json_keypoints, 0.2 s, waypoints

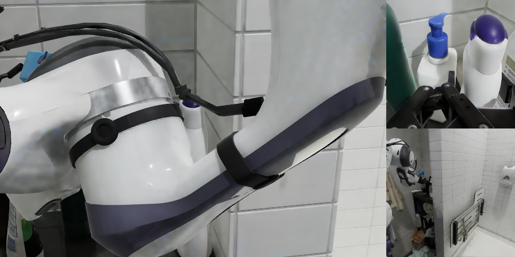R 773 238 153, 70 -58 -41, -64 -77 0, 55. Camera 112 444 459, 85 -37 -37, -40 -92 0
{"arm": {"points": [689.0, 308.2, 202.2, 797.2, 267.2, 152.9, 749.0, 209.4, 152.7]}}

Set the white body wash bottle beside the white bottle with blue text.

{"arm": {"points": [687.6, 306.6, 203.2, 782.7, 249.9, 153.9, 760.7, 223.5, 153.8]}}
